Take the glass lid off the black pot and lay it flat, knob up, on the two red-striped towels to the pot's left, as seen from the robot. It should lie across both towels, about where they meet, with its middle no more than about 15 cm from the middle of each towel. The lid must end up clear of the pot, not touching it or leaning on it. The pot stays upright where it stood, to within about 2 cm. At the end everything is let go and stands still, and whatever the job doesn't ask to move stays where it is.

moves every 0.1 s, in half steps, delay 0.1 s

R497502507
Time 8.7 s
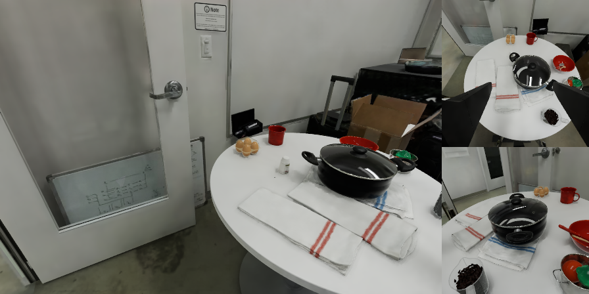C528 R641521356455565561580499560086

R489508522498502498500
R481518544495504497500
R472528565493504495500
R465544583491506493500
R463560597489506494500
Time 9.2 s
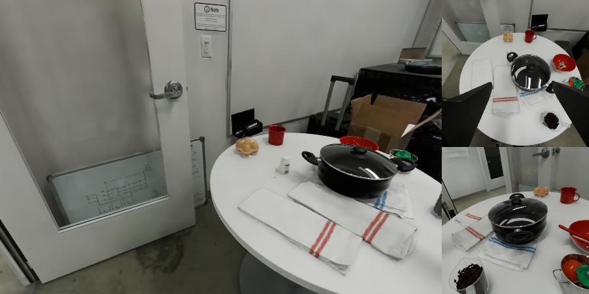C528 R637526366458568560582499558086

R462576607489508494500
R463590613489508494500
R469606612487508492500
R474618603487508492500
R481624596489508492500
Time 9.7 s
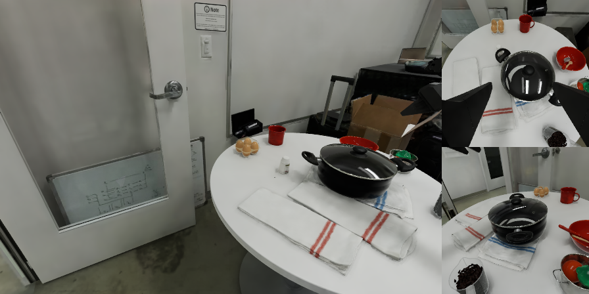C528 R628549392467577554585500553086

R487624583489508494500
R493618568489508496500
R498602553491506495500
R500576538493504497500
R500546522
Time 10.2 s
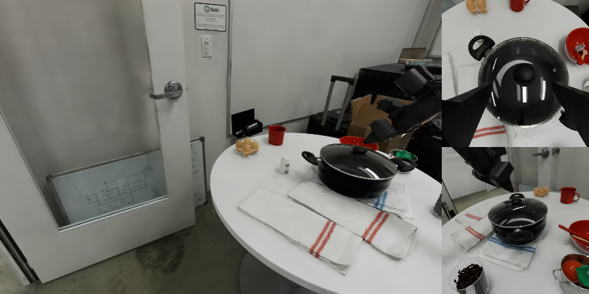C528 R627579410474584548588500547086

R499518508
hold
hold
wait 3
R499508508
R494516515
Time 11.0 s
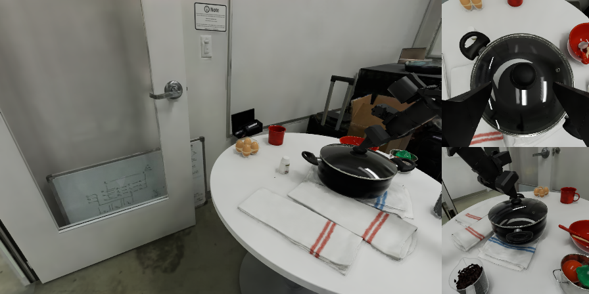C528 R627583412475584548588500547086

R495518519
R495520517
R495520517
R494520515500502498500
R494520515500502498487
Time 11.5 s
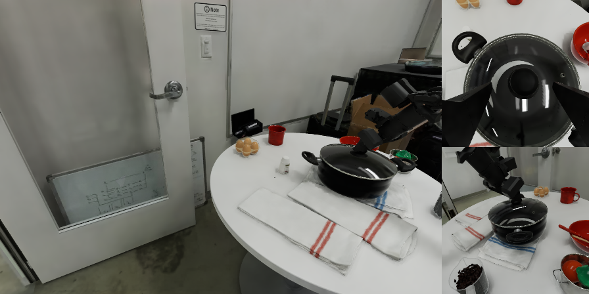C528 R625588416475584548589500546086

R492520515500500500487
R496520511500500500486
R497512509500500500492
R497504505500500500460
R498500502500500500460
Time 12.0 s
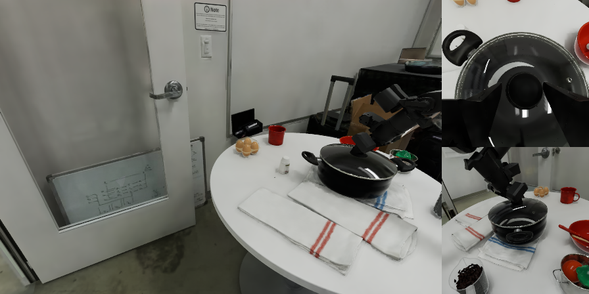C528 R624592418476584548589499546054

R500502498500500500460
R500498500502500500460
R500502500500500500460
R500500498500500500460
R498488500
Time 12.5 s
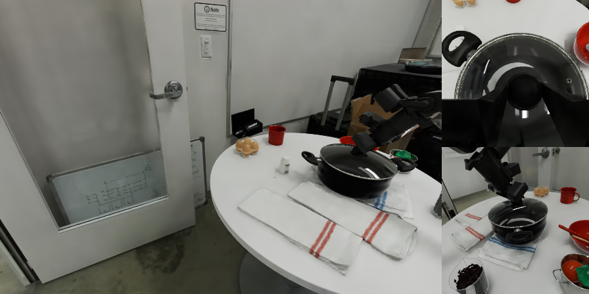C528 R624592419476584548589499546040

R498478502
R498458502
R496442501
R489438494
R482444489
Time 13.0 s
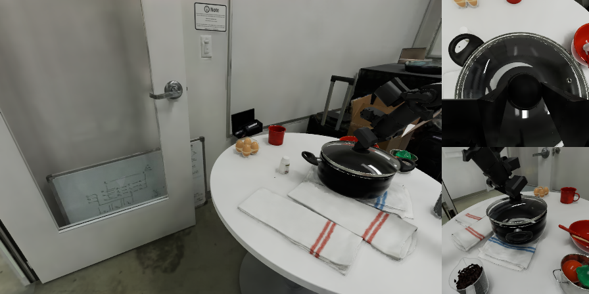C528 R624586418477585546589499546040

R487466494
R496484501
R501490504
R503490504
R500490502
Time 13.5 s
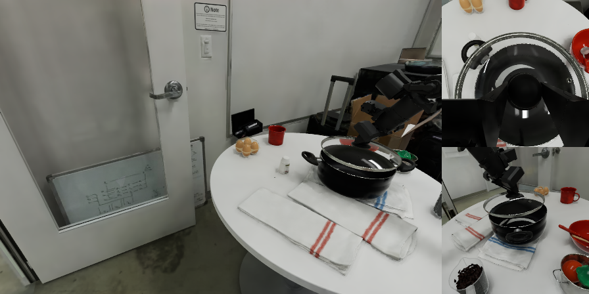C528 R622582416476585547589499546040

R498490502
R500494502
hold
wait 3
R475500484500494500490
R411500439500478500490
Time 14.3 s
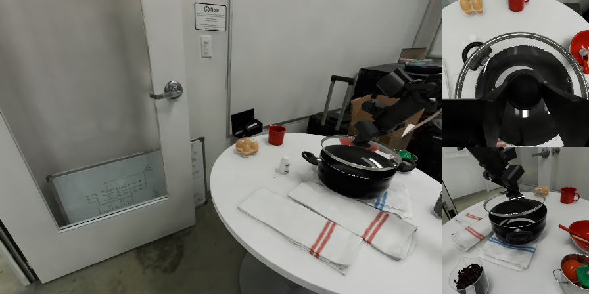C528 R621580416476585547589499546040

R339504378498460500490
R300504327498448500490
R311504303500446502490
R354504319500454502490
R414504378500470500490
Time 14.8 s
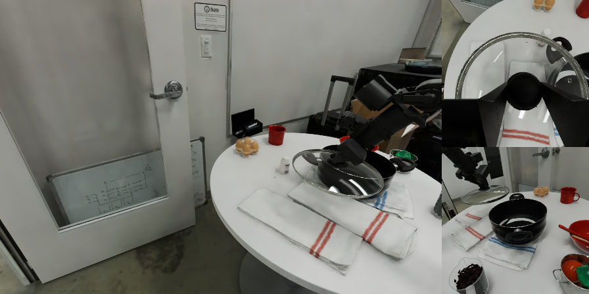C528 R582581381460585535566500575040

R468502450500488498490
R497500494
R503500506
hold
hold
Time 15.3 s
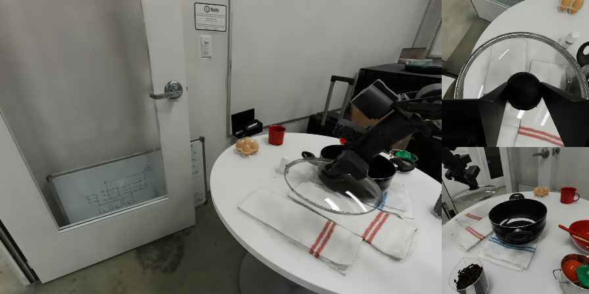C528 R575581371457585532559500581040

hold
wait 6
R498518500
R494562503
R495612505
R500642500
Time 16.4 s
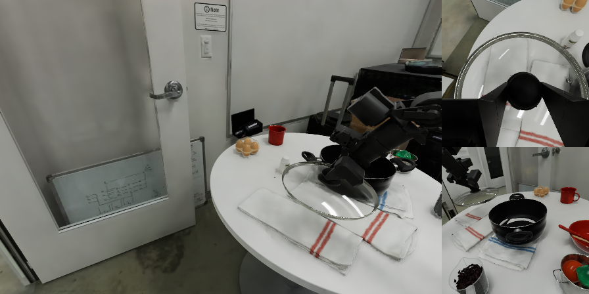C528 R574588371457584532559500581040

R507634495
R505588493
R502532498
hold
hold
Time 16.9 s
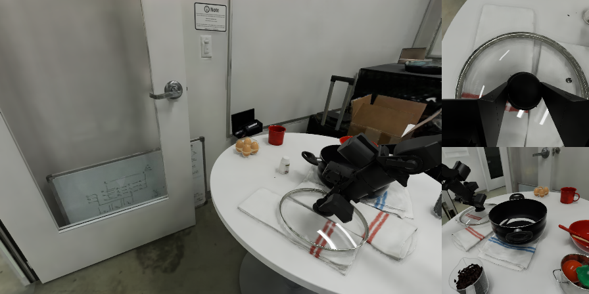C528 R576611370458585531559500581040

hold
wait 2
R500510500
R502520502500500502490
R500520502
R500520500
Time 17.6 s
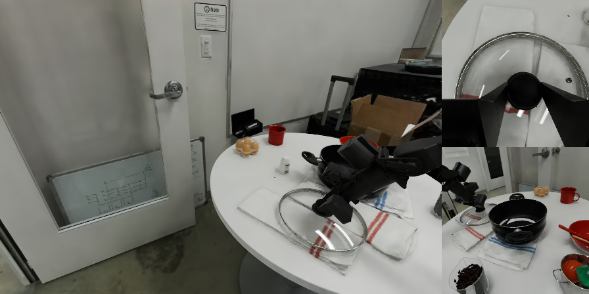C528 R576613370457584532559500581040

R500514498
R500508500
R500504500500500500516
R500504500500500500516
R500502500500500500516
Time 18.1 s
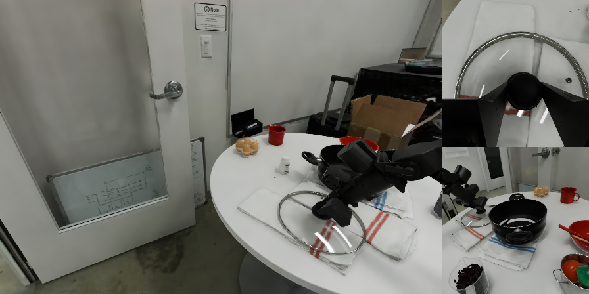C528 R576615370456584532559500581048

R500504498
R502506498
R504508497
R504508497
R507490493498500498530
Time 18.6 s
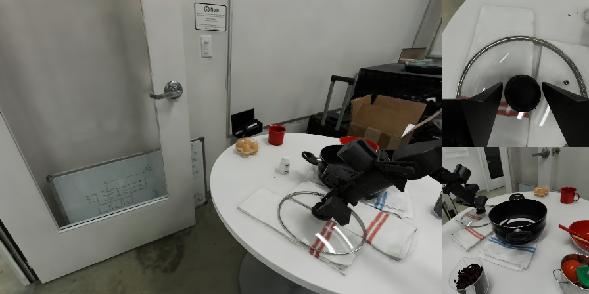C528 R576614371456584533559500581056

R515474490498500500530
R525442480500500500516
R534424472
R542410471
R544410469
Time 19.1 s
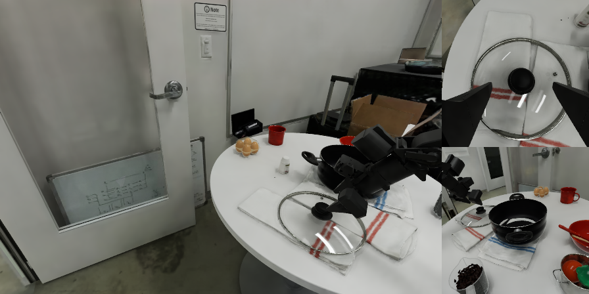C528 R581602366456584532559500581086

R536424474
R529440477
R516468487
R506488497
hold
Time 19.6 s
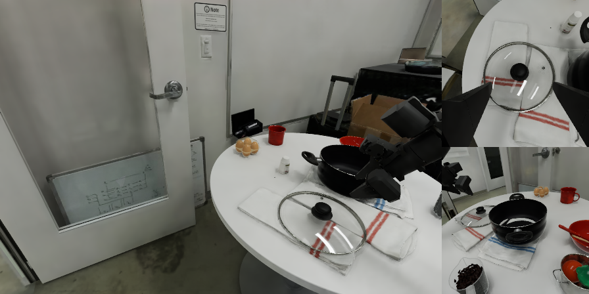C528 R588587361456584532559500581086

hold
hold
hold
hold
hold
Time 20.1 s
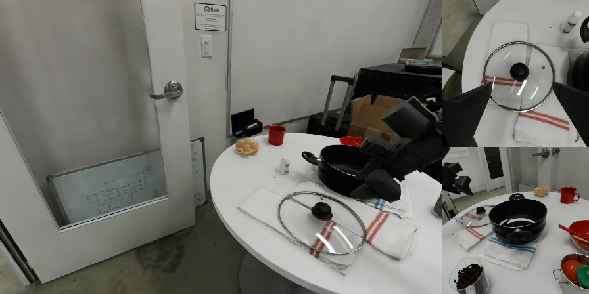C528 R588587361456584532559500581086

hold
hold
hold
hold
hold
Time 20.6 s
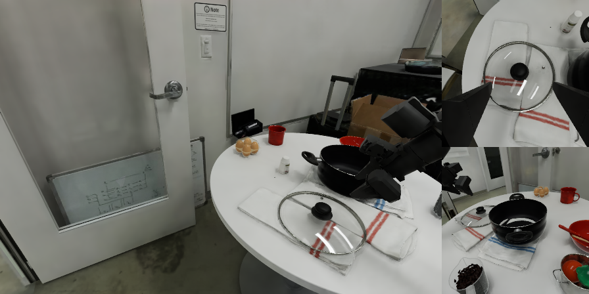C528 R588587361456584532559500581086

hold
hold
hold
hold
hold
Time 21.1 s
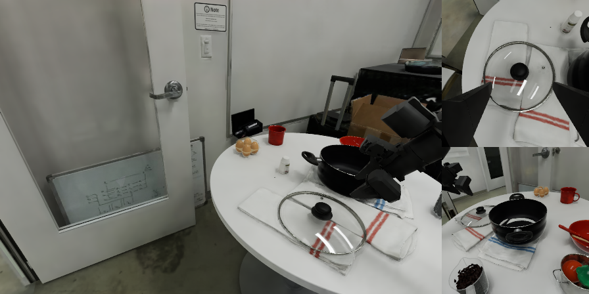C528 R588587361456584532559500581086

done
